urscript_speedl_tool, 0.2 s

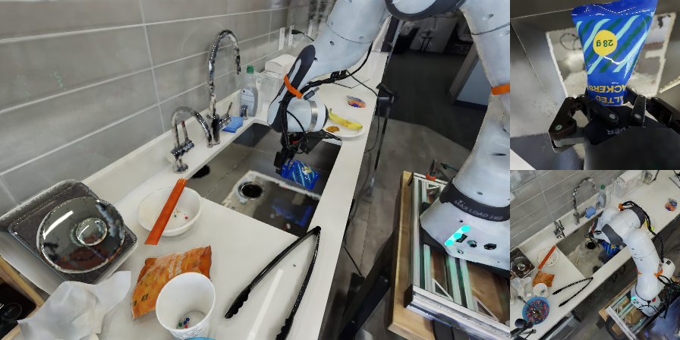R 148 580 791, -6 100 1, -57 -3 -82, 83. Camera 677, 3 60 80, 100 -6 0

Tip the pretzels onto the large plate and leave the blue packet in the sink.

speedl(in_tool([0.004, -0.002, 0.081, 0.01, -0.05, -0.01]), a=5)
rq_move(14)
